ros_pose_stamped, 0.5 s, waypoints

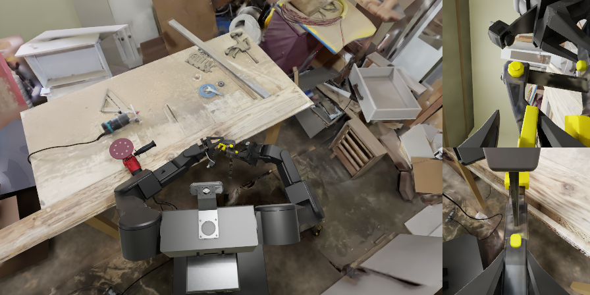R 426 -147 73, 32 74 -59, 92 -39 1, 21. L 461 -64 157, 33 -93 16, -4 -19 -98, 39. Camera -172 -40 1214, 49 -1 -87, -7 -100 -2
right_pose: {position: {x: 0.4256, y: -0.1467, z: 0.0731}, orientation: {x: -0.741, y: -0.495, z: -0.381, w: 0.248}}
right_gripper: {position: 0.0211}
left_pose: {position: {x: 0.4605, y: -0.0636, z: 0.1566}, orientation: {x: -0.141, y: 0.631, z: -0.757, w: 0.094}}
left_gripper: {position: 0.0387}

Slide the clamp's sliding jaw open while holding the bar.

right_pose: {position: {x: 0.4284, y: -0.1495, z: 0.0795}, orientation: {x: -0.735, y: -0.497, z: -0.390, w: 0.245}}
right_gripper: {position: 0.0000}
left_pose: {position: {x: 0.4560, y: -0.0630, z: 0.1458}, orientation: {x: -0.153, y: 0.635, z: -0.753, w: 0.084}}
left_gripper: {position: 0.0458}
